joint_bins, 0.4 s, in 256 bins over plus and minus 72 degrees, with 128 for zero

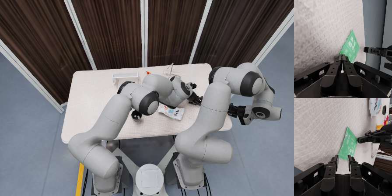R joints -18 45 -48 -121 72 91 59, 331 -567 40, 45 64 -62, 36 50 79, 22. L joints -38 58 -18 -83 -66 146 -15, 394 -427 22, -28 -73 -62, -22 -58 78, 1. Camera -192 21 1113, 52 -4 -85, -7 -100 0

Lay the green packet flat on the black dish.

127 129 129 129 129 128 127 66 128 129 128 129 128 128 129 1
